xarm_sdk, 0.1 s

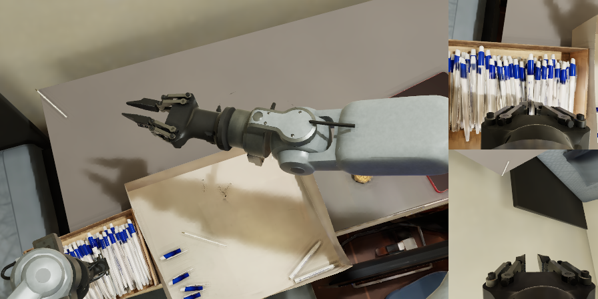R 506 29 342, 56 79 -27, -80 59 9, 22. L 298 196 59, 10 -13 -99, 9 -99 14, 9. Camera 152 -24 1248, 25 -8 -96, -32 -95 0
right.set_servo_cartesian([506.1, 29.1, 341.6, 162.1, 73.5, -143.9])
right.set_gripper_position(206)
left.set_servo_cartesian([297.6, 196.4, 59.5, 171.9, -4.9, 5.7])
left.set_gripper_position(85)

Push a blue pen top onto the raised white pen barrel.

right.set_servo_cartesian([482.7, 14.8, 344.3, 164.9, 72.8, -140.1])
right.set_gripper_position(212)
left.set_servo_cartesian([298.2, 195.6, 60.7, 171.7, -5.0, 6.2])
left.set_gripper_position(227)
